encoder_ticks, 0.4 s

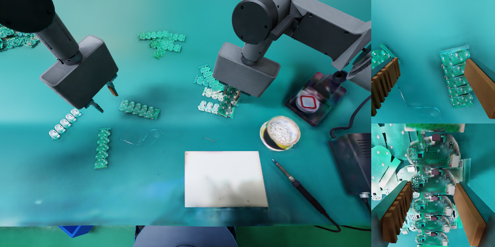R joints 34 100 -38 -91 -87 -104, 603 -135 31, 5 3 -100, -46 -88 -5, 33. L joints -43 75 -68 -99 94 -113, 556 217 68, -3 -4 -100, 86 -51 0, 53. Base. Head 0 66. Camera 303 3 482, 41 0 -91, 0 -100 0
2435,3185,1613,1011,1060,864,33,1561,2900,1270,918,3119,761,53,0,0,2048,2049,2797

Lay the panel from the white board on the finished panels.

2418,3198,1640,999,1072,851,27,1586,3056,1414,963,3112,592,51,0,0,2048,2048,2796
